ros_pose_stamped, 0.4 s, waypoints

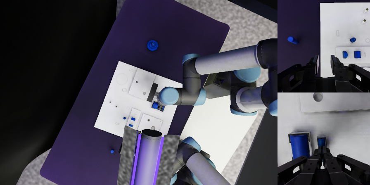R 288 18 41, 0 0 -100, 6 -100 0, 1. L 359 277 118, 36 2 -93, 7 -100 1, 24. Camera 373 134 1343, 3 -7 -100, -91 -42 0
right_pose: {position: {x: 0.2878, y: 0.0178, z: 0.0412}, orientation: {x: 1.000, y: 0.031, z: 0.001, w: 0.001}}
right_gripper: {position: 0.0014}
left_pose: {position: {x: 0.3594, y: 0.2767, z: 0.1177}, orientation: {x: -0.983, y: -0.036, z: -0.182, w: 0.004}}
left_gripper: {position: 0.0244}

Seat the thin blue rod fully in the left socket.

right_pose: {position: {x: 0.2879, y: 0.0181, z: 0.0650}, orientation: {x: 1.000, y: 0.031, z: 0.001, w: 0.001}}
right_gripper: {position: 0.0000}
left_pose: {position: {x: 0.3597, y: 0.2764, z: 0.1179}, orientation: {x: -0.983, y: -0.036, z: -0.182, w: 0.003}}
left_gripper: {position: 0.0245}
